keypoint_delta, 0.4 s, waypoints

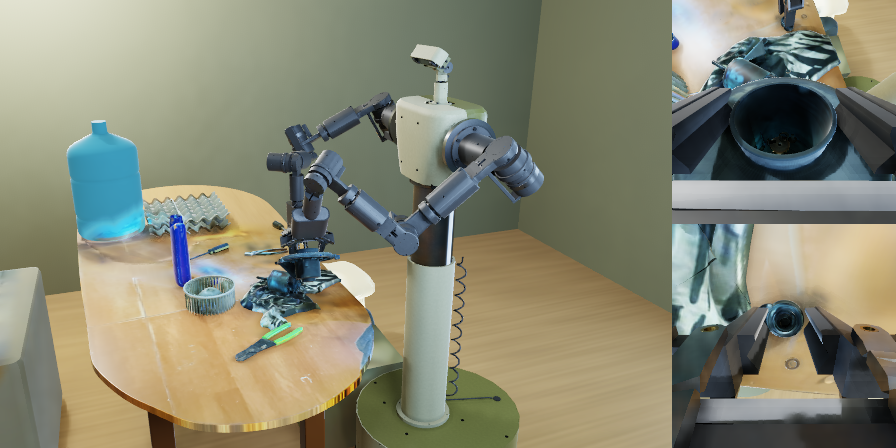R -130 841 1941, -1 100 0, -49 -1 87, 29. L -87 685 1657, -11 77 63, 99 0 17, 73. Camera 871, 0 34 94, 100 0 0

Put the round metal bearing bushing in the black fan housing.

R504509501486500524515501474 L500500498460501493540501507
